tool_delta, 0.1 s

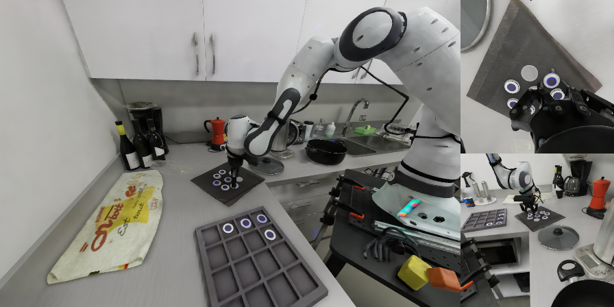R 31 474 592, -1 100 0, -10 0 -99, 48. Camera 498, 1 46 89, 100 -2 0

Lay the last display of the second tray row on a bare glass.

R504502492500501500459
